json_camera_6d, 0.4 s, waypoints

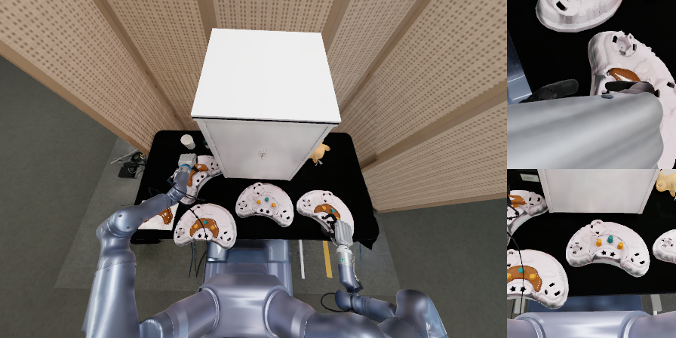R 362 276 773, -51 -7 86, 42 -89 18, 34, tips 5 99 112, -7 129 139, -14 88 86, -30 82 72, -47 87 67. L -332 -11 889, 19 41 89, -30 -84 45, 48, tips -13 101 121, -5 139 141, 8 84 88, 24 83 75, 41 91 65. Camera 901, 2 -37 -93
{"right": {"position": [0.362, 0.276, 0.773], "rotation": [-0.749, -0.455, -0.482, 0.425, -0.887, 0.179], "gripper": 0.034, "thumb": [0.005, 0.099, 0.112], "index": [-0.007, 0.129, 0.139], "middle": [-0.014, 0.088, 0.086], "ring": [-0.030, 0.082, 0.072], "little": [-0.047, 0.087, 0.067]}, "left": {"position": [-0.332, -0.011, 0.889], "rotation": [-0.934, 0.357, 0.032, -0.304, -0.837, 0.454], "gripper": 0.048, "thumb": [-0.013, 0.101, 0.121], "index": [-0.005, 0.139, 0.141], "middle": [0.008, 0.084, 0.088], "ring": [0.024, 0.083, 0.075], "little": [0.041, 0.091, 0.065]}}

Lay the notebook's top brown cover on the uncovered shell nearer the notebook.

{"right": {"position": [0.362, 0.276, 0.773], "rotation": [-0.749, -0.455, -0.482, 0.425, -0.887, 0.179], "gripper": 0.039, "thumb": [0.005, 0.099, 0.112], "index": [-0.007, 0.129, 0.139], "middle": [-0.014, 0.088, 0.086], "ring": [-0.030, 0.082, 0.072], "little": [-0.047, 0.087, 0.067]}, "left": {"position": [-0.334, -0.008, 0.896], "rotation": [-0.928, 0.371, 0.025, -0.320, -0.833, 0.451], "gripper": 0.000, "thumb": [-0.013, 0.101, 0.122], "index": [-0.005, 0.139, 0.141], "middle": [0.008, 0.084, 0.088], "ring": [0.024, 0.083, 0.075], "little": [0.041, 0.091, 0.065]}}
